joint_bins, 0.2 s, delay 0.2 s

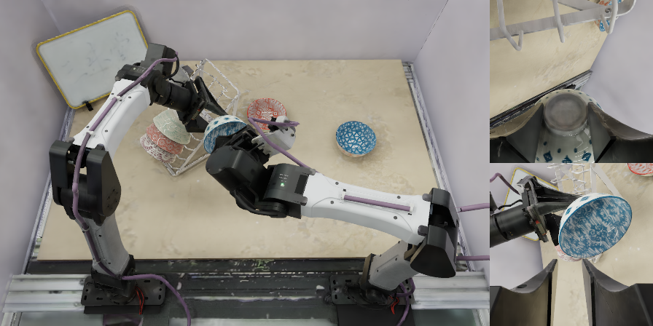R joints 70 88 79 -28 57 83, 258 47 289, 93 12 -34, -18 -66 -73, 27. L joints -14 107 97 -52 41 -48, 370 75 213, 15 -73 -67, 33 -60 73, 48. Camera -165 15 963, 48 -1 -87, 0 -100 1

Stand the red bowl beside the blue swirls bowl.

117 128 136 111 110 132 77 133 122 126 131 130 154 14
